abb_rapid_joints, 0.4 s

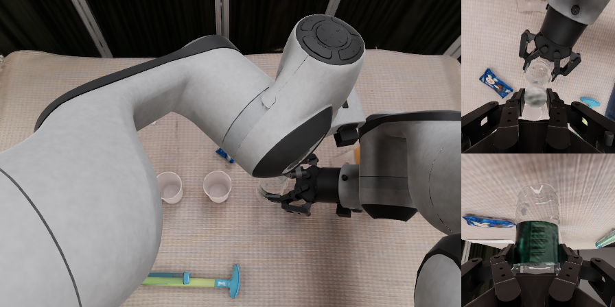R joints 14 12 -18 -152 87 118 -26, 385 -103 96, 13 85 -51, -99 16 1, 59. L joints -7 -2 -34 -127 -1 126 -10, 390 -98 255, 0 0 -100, -97 -24 0, 29. Camera 158 -18 852, 36 3 -93, 7 -100 0
T_ROB_R: MoveAbsJ [14.4,12.3,-18.1,-152.2,87.2,117.6,-25.9], vmax, fine, tool0;
T_ROB_R: g_MoveTo 59.4;
T_ROB_L: MoveAbsJ [-7.2,-1.5,-34.3,-127.4,-1.1,126.2,-9.8], vmax, fine, tool0;
T_ROB_L: g_MoveTo 29.2;

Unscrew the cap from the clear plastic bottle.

T_ROB_R: MoveAbsJ [14.2,12.4,-18.1,-152.4,87.9,117.3,-26.4], vmax, fine, tool0;
T_ROB_R: g_MoveTo 80.5;
T_ROB_L: MoveAbsJ [-6.9,-6.2,-32.1,-132.7,-8.9,130.9,-1.7], vmax, fine, tool0;
T_ROB_L: g_MoveTo 0.3;
